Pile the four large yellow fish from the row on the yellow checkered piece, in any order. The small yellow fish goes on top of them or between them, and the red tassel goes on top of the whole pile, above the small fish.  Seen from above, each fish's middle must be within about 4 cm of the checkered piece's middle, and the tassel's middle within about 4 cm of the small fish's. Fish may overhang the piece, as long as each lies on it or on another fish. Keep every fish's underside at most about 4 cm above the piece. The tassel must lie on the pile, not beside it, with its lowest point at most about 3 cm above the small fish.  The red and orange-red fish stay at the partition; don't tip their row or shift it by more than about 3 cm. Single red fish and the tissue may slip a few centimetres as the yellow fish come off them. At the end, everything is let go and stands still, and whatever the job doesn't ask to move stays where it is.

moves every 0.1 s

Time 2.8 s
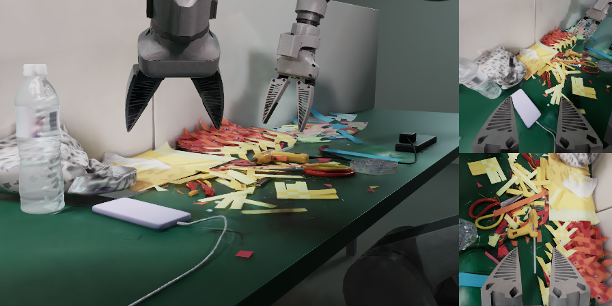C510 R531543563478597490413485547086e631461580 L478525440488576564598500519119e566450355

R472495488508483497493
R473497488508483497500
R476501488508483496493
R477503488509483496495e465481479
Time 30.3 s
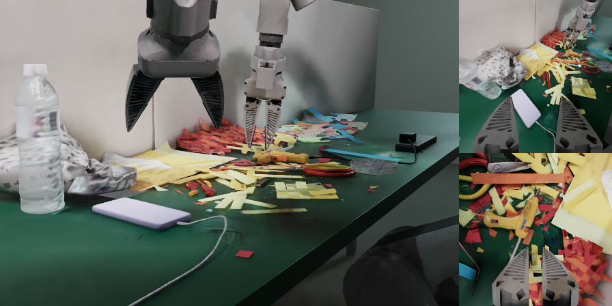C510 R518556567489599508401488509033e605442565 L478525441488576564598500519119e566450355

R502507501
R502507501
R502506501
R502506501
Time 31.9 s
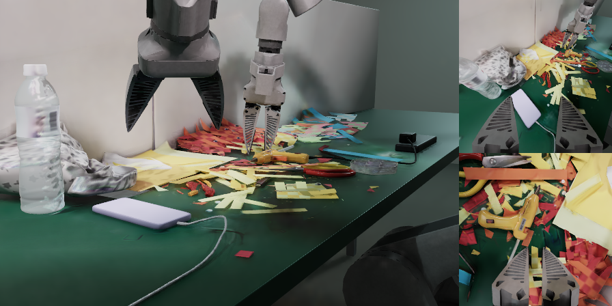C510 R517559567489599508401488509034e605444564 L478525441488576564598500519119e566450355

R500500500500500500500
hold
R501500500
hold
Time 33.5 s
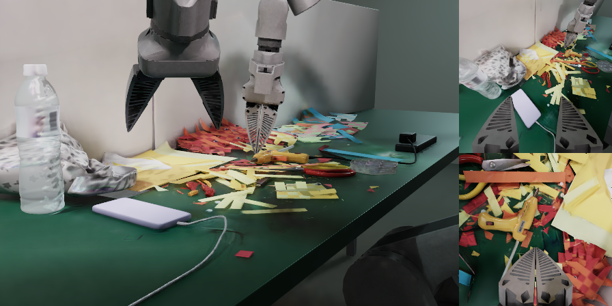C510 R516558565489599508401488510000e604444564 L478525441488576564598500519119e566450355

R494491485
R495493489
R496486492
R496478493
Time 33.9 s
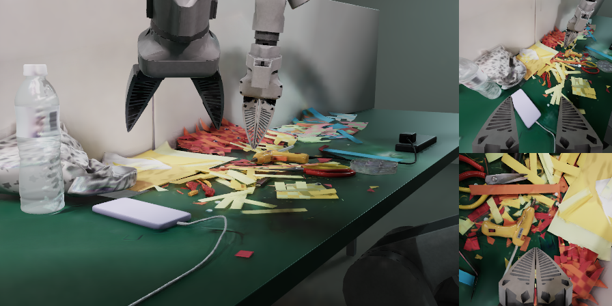C510 R515554561489599508401488510000e603442562 L478525441488576564598500519119e566450355

R497483495
R499494498
hold
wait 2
R503503503499500498514
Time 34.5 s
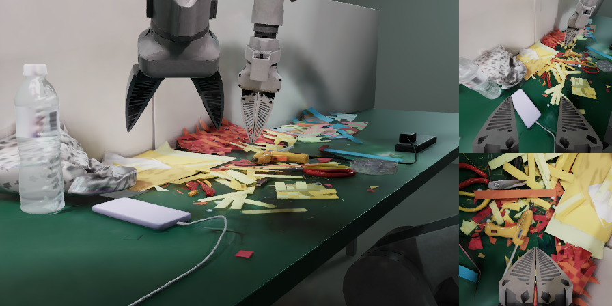C510 R514551561489599508401488510002e602440562 L478525441488576564598500519119e566450355

R506506508498500496511
R505507505498499497508
R505509505498499498512
R506509506499499497512
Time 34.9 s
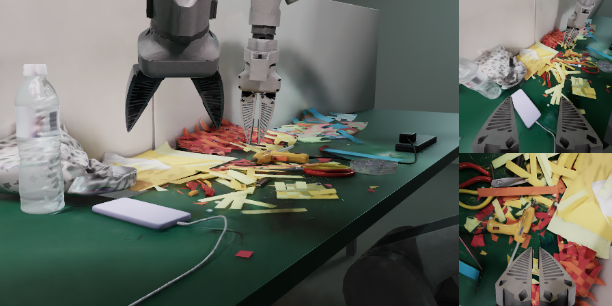C510 R516552563493600505401492510018e602443561 L478525441488576564598500519119e566450355

R506509507499499497506
R504507504
R504506504499499498512
R505506505499499498512
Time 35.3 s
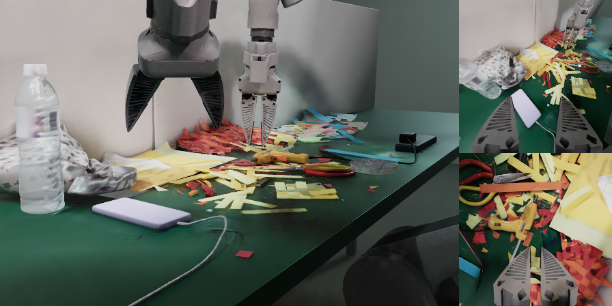C510 R517554565495600503401495510028e602446560 L478525441488576564598500519119e566450355

R504506504500499498507e498503497
R504506504
R502504502499499499500
R502503502
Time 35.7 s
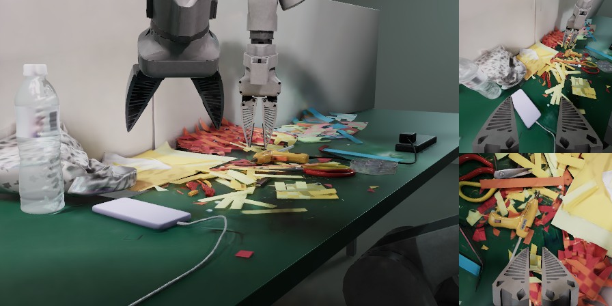C510 R518555567497600503400496509031e601447559 L478525441488576564598500519119e566450355

R503504500
R503503499
R502503499
R502503499
R502502499
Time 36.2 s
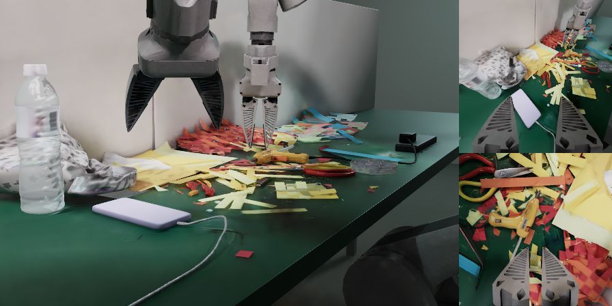C510 R518556566497600502400497509031e601448559 L478525441488576564598500519119e566450355

R501502500
hold
hold
hold
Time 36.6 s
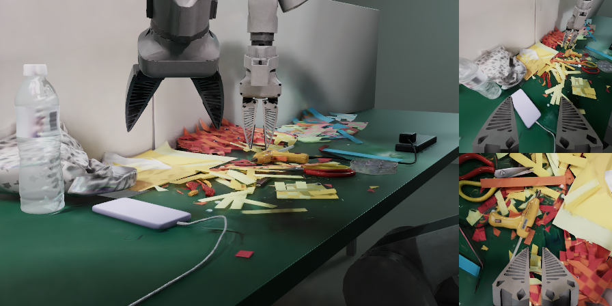C510 R518556567497600502400497509031e601448559 L478525441488576564598500519119e566450355

hold
R501502501501506499500
R502503502501511500500
R502504502502512501500
R499500503501507501500
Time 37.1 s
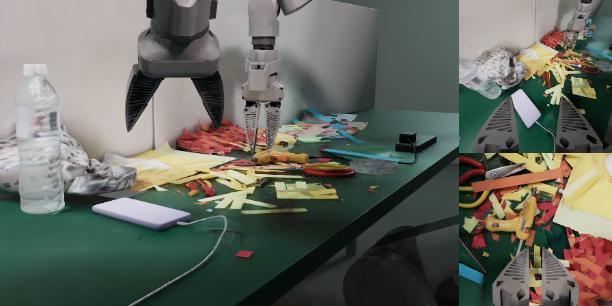C510 R520558567498600504402497521031e601448559 L478525441488576564598500519119e566450355

R497497503
R497497501
R498498498
R498498498
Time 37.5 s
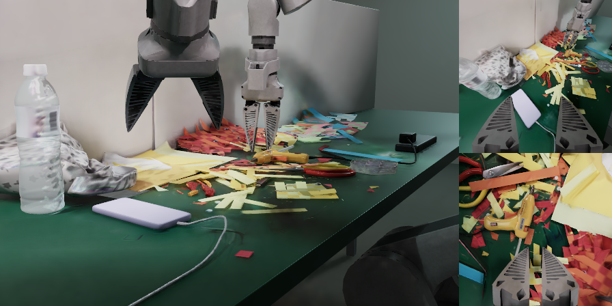C510 R519558567498600504402497522031e601448559 L478525441488576564598500519119e566450355

R498498499
R498498500
hold
R499500500
R499502500
R499503500
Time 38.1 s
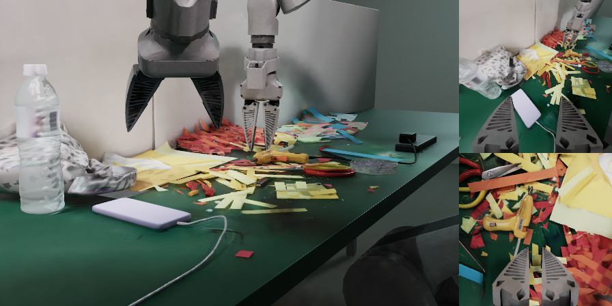C510 R519557567497600504403496522031e601448559 L478525441488576564598500519119e566450355

R501505499
R501505499
R500505499
R500505499
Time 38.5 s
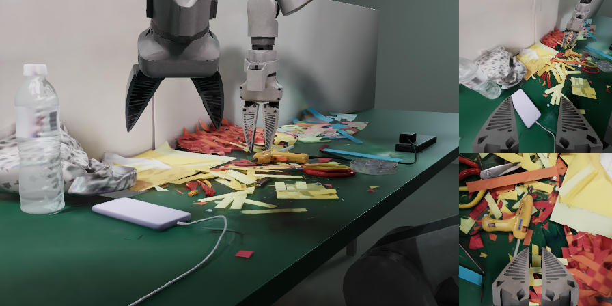C510 R519558567497600504403497523031e601449559 L478525441488576564598500519119e566450355

R501504500
R501504500
R500504500
R500504501
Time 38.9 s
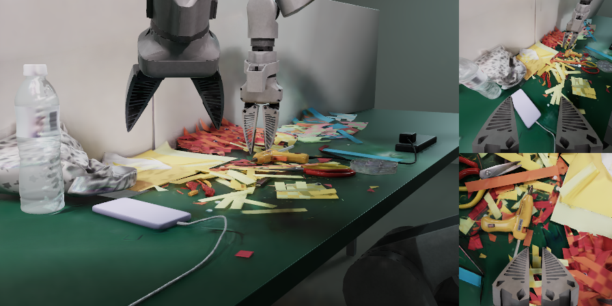C510 R519559567497600504403497523031e601449558 L478525441488576564598500519119e566450355

R500504501e498497498
R501504500e498497498
R500500500500500500500
R500500500
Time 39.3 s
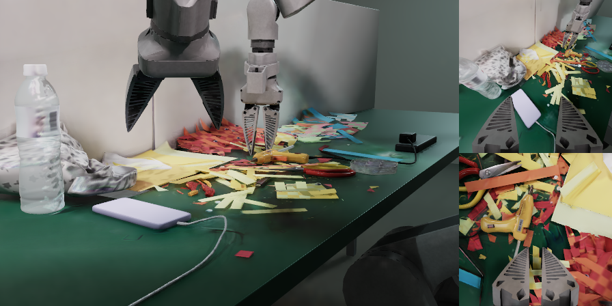C510 R519560567498600503403497523032e600449558 L478525441488576564598500519119e566450355

hold
hold
R501502499
R501502499
hold
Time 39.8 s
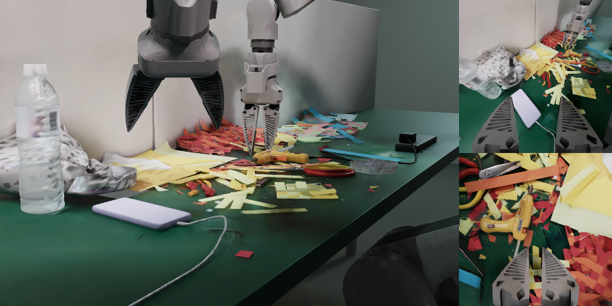C510 R519560567498600503403497523032e600449558 L478525441488576564598500519119e566450355

hold
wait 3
R500501501
R500502501
R500503500
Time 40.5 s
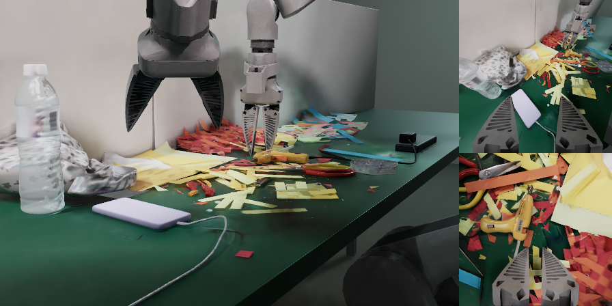C510 R519560567498600503403497523032e600449558 L478525441488576564598500519119e566450355

R500502500
R500502500
R500502500
R500502500
R500502500
R501502500
R500502500
R500502500
R501502500
hold
R500502500501499500468
R500502500501499500468
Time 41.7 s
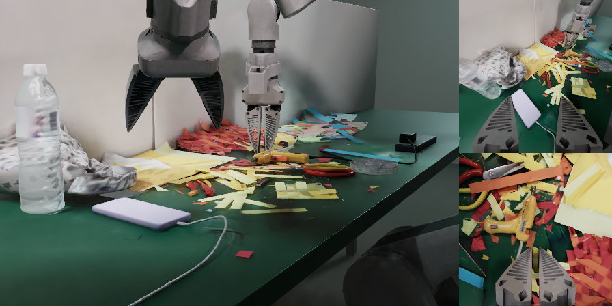C510 R520560566499600503403498523015e601449558 L478525441488576564598500519119e566450355

R496499504501500502486e499502498
R499499503500500501486
R502499504500500500486e499501498
R500499503e497501496
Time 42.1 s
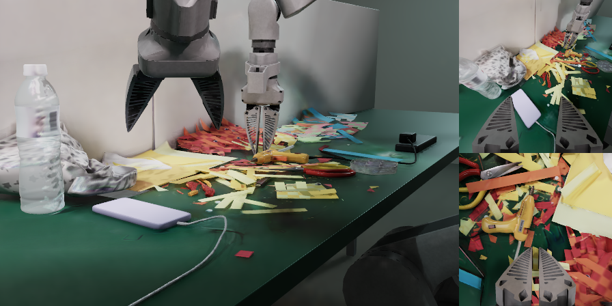C510 R519560566498600503403497523015e601449559 L478525441488576564598500519119e566450355

R500499502e497501496
R500499502
R500499502e497501496
R500499502e497501496
hold
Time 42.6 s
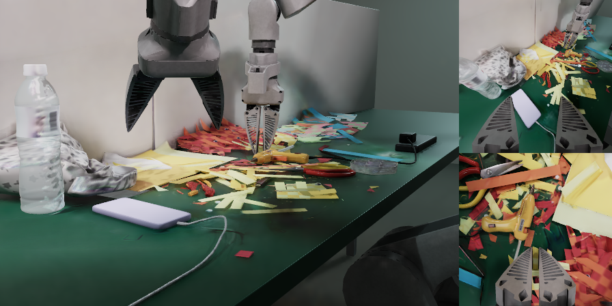C510 R520560567498600503403497522015e601449559 L478525441488576564598500519119e566450355

Re497501496
R498496497
R496494493
R494491489
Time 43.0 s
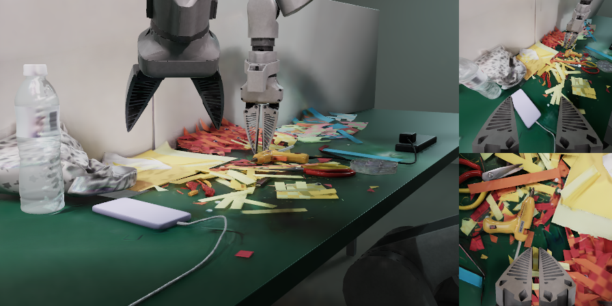C510 R519559565498600503402497522015e600448558 L478525441488576564598500519119e566450355

R493489488
R493482490
R494476492
R495483495
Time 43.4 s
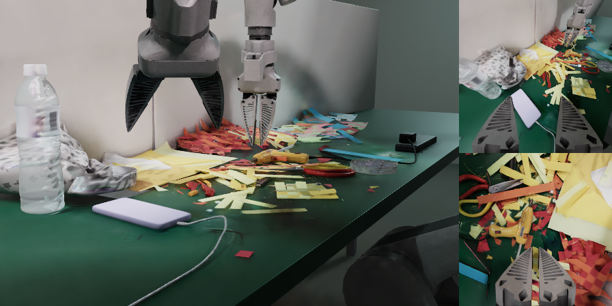C510 R517552562498600503402497522015e599445557 L478525441488576564598500519119e566450355

R497494497
R499499498
R499499498
R499499498
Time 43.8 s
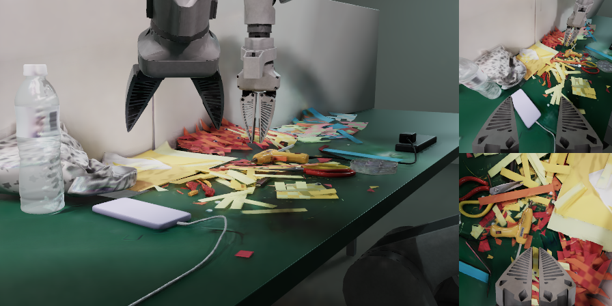C510 R517551562498600503402497522015e599444557 L478525441488576564598500519119e566450355

R499499498
hold
hold
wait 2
R498503496
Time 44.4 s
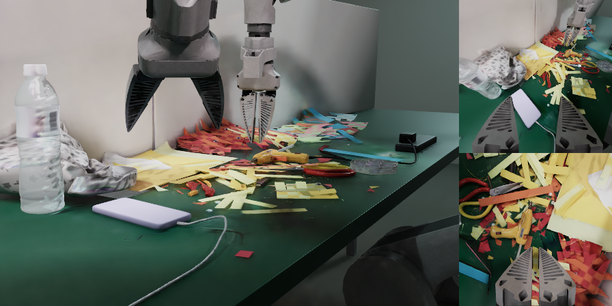C510 R516551561498600503403497522015e599444556 L478525441488576564598500519119e566450355

R496506492
R494505486
R494502482
R501491470500499498490
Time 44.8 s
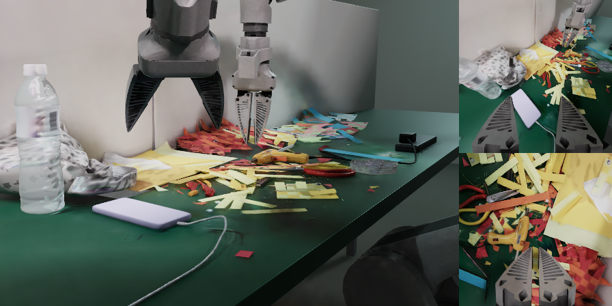C510 R514551555498600503403497523015e597445553 L478525441488576564598500519119e566450355

R507482459500498497490
R509484460500497497490
R511493465500496498490
R513499466500496498490
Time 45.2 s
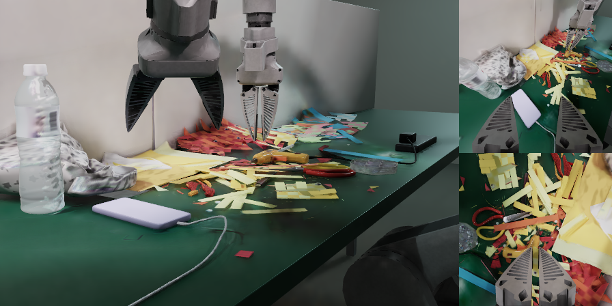C510 R518547540501600503402501519015e595438551 L478525441488576564598500519119e566450355

R508499480
R508499480500498498490
R510500472500498498490
R513500465500497497490
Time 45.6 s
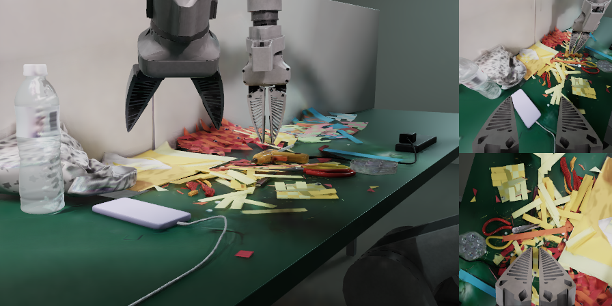C510 R522546529504600502401503516015e594436548 L478525441488576564598500519119e566450355

R508500480500497498490
R508500479500497498490
R512500471500497498490
R515500464500496497490
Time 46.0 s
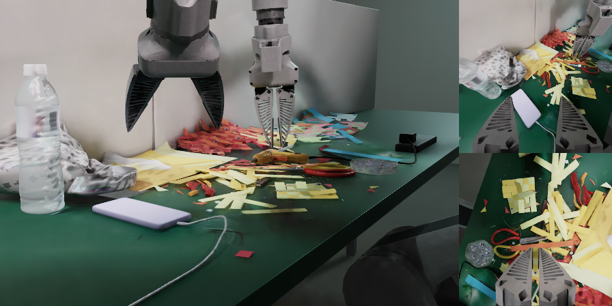C510 R526546518506600502401506512015e593434545 L478525441488576564598500519119e566450355

R508500480
R509500479500498498490
R512500472500498498490
R514501465500496497490
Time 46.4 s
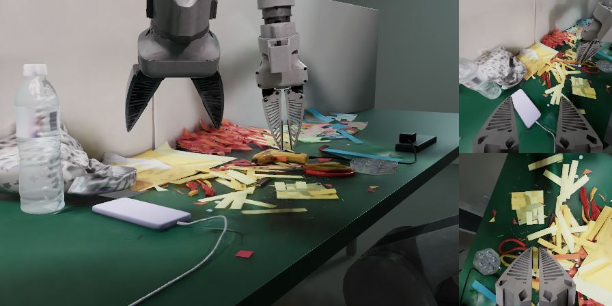C510 R530546508509600502401509509015e591434540 L478525441488576564598500519119e566450355

R508501479500497498490
R509501478500498498490
R512501472500498498490
R515501465500497497490
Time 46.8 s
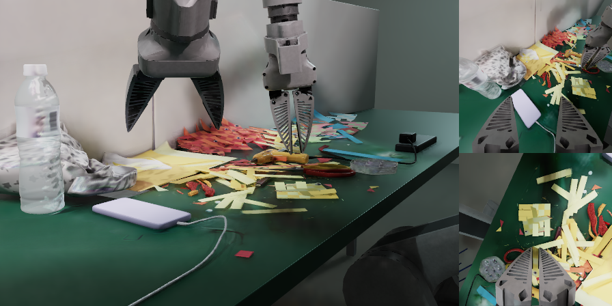C510 R533546497511599503401511505015e589434535 L478525441488576564598500519119e566450355

R510501479500498498490
R510501478500497498490
R513501471500497497490
R515501464499497497490e497512481
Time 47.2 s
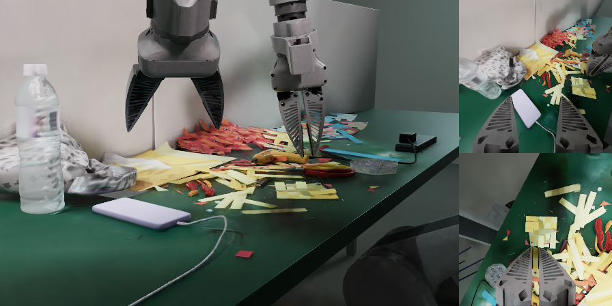C510 R537545487514599503401514502015e588435528 L478525441488576564598500519119e566450355

R510503478e498512490
R511509480500498498490
R513511473500497498490
R512509473500497498490
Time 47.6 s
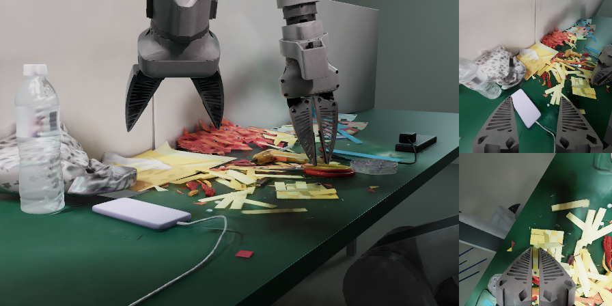C510 R541548477516599502401516499015e587440523 L478525441488576564598500519119e566450355

R508518482
R505527488
R508522492
R507514495
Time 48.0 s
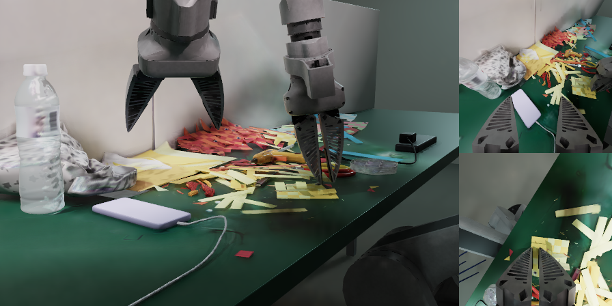C510 R543555473516599503401516498015e588448520 L478525441488576564598500519119e566450355

R502510499
R502507499500499499518
R502503499500499499518
R502502499500500499516
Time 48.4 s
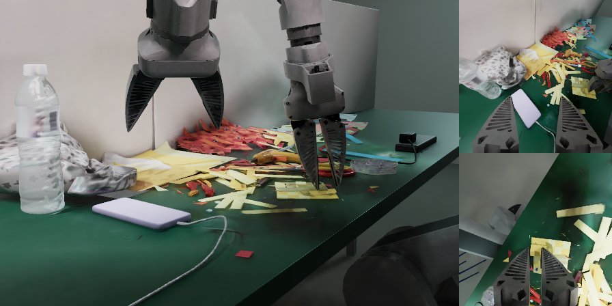C510 R543556473517599503401517498030e588451519 L478525441488576564598500519119e566450355

R501502500
R501502500
hold
hold
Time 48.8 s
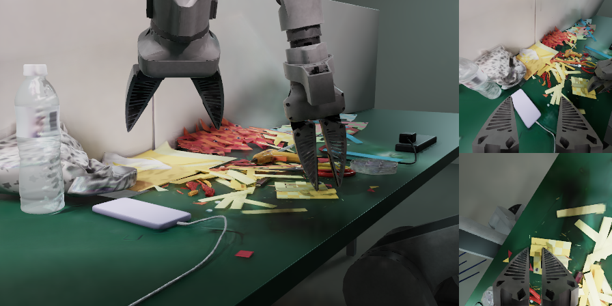C510 R543557473517598503402517498031e588451519 L478525441488576564598500519119e566450355

R500493500
R500485499
R499476501
R499470502
